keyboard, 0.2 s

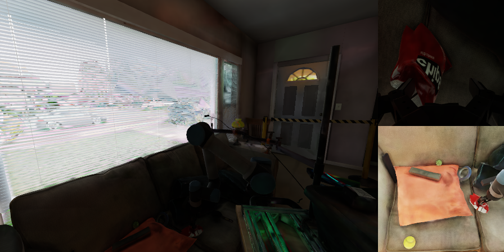R 37 826 917, 2 100 8, 41 -8 91, 85. Camera 905, 0 17 99, 100 1 0

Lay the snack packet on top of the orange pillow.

> d9 w6
